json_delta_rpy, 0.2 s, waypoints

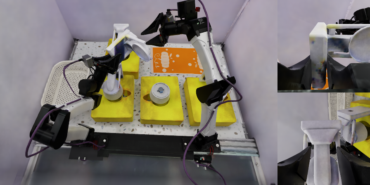R 394 11 383, 25 88 -40, -9 -39 -92, 53. L 331 146 336, 73 -42 55, -65 -68 35, 24. Camera -165 18 893, 47 3 -88, 4 -100 -1

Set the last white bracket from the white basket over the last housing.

{"right": {"position": {"x": -0.1, "y": -1.3, "z": 1.9}, "rotation": {"roll": 0.2, "pitch": -0.4, "yaw": -0.2}}, "left": {"position": {"x": 0.2, "y": -0.7, "z": -1.6}, "rotation": {"roll": 0.2, "pitch": 0.2, "yaw": -0.1}, "grip": 0.00}}
